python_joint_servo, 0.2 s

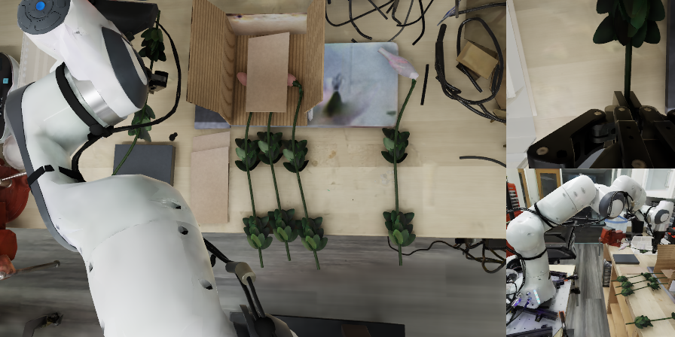R joints 14 57 16 -59 -14 118 -143, 724 323 99, 4 4 -100, -14 -99 -5, 7. Camera 469 -8 865, 12 15 -98, 2 -99 -15
arm.servo_j([0.250, 1.000, 0.287, -1.029, -0.240, 2.067, -2.496])
arm.gripper.move(0.007)

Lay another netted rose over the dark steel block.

arm.servo_j([0.244, 1.229, 0.334, -0.765, -0.194, 2.034, -2.589])
arm.gripper.move(0.006)
